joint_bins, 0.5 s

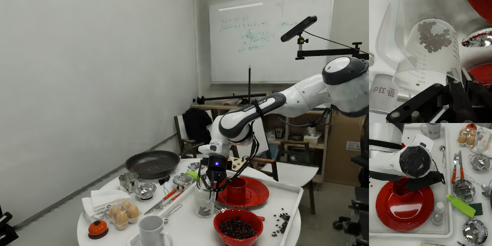R joints -51 79 53 -78 -24 120 -114, 657 -17 77, -11 61 -78, -95 -28 -9, 7. Camera 312 746 607, 50 -83 -26, -86 -50 -5

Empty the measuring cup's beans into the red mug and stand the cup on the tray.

128 128 128 128 129 128 128 0
